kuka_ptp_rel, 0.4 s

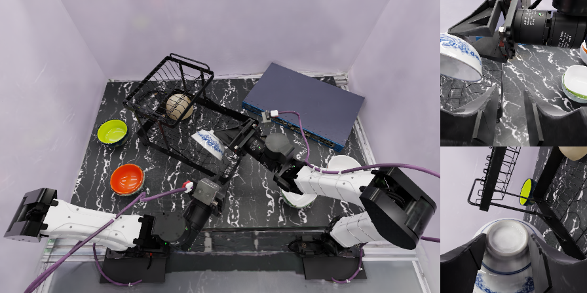R joints 46 83 35 46 2 70, 287 34 225, 72 70 -4, 22 -28 -94, 49. L joints -95 55 24 37 -63 5, 129 32 244, 85 -52 4, -52 -85 0, 30. Camera -126 25 850, 51 2 -86, 0 -100 -2

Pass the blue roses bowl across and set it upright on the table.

R: PTP_REL {A1 1.48, A2 -4.50, A3 -2.52, A4 -2.53, A5 3.20, A6 5.12}
R: GRIP(31.2)
L: PTP_REL {A1 0.18, A2 0.39, A3 0.00, A4 0.18, A5 0.21, A6 -0.07}
L: GRIP(30.2)
